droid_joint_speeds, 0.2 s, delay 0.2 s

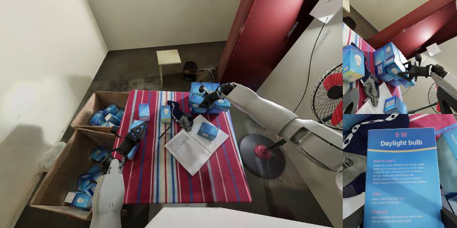R joints -50 -36 67 64 -26 -26 44, 711 -144 126, 23 52 -82, 91 -40 0, 65. L joints -27 4 11 -117 62 33 18, 460 210 249, 88 -48 -4, -21 -46 86, 89. Torso joints -161. Base. Head 0 57. Camera 160 62 830, 54 0 -84, 0 -100 0

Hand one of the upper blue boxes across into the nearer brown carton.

[0.13, -0.15, -0.20, 0.43, -0.19, -0.02, -0.17, 0.31, 0.00, 0.00, -0.01, 0.00, 0.00, 0.00, 0.00, 0.01, 0.000, 0.000, 0.000, 0.00, 0.00, 0.00]
